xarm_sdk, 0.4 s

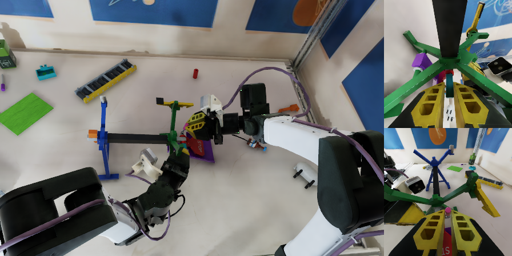R 365 -93 122, 13 94 -33, 99 -14 0, 8. L 307 -76 82, 90 -43 -8, 0 -18 98, 12. Camera -1 -2 699, 53 -14 -84, -8 -99 12
right.set_servo_cartesian([365.4, -93.4, 121.8, 180.0, -70.9, 82.1])
right.set_gripper_position(73)
left.set_servo_cartesian([306.8, -76.4, 82.2, 94.5, -9.2, 63.8])
left.set_gripper_position(107)

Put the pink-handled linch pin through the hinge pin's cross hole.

right.set_servo_cartesian([364.1, -92.4, 111.9, 184.7, -70.7, 78.2])
right.set_gripper_position(0)
left.set_servo_cartesian([306.8, -76.4, 82.1, 94.4, -9.1, 63.8])
left.set_gripper_position(0)
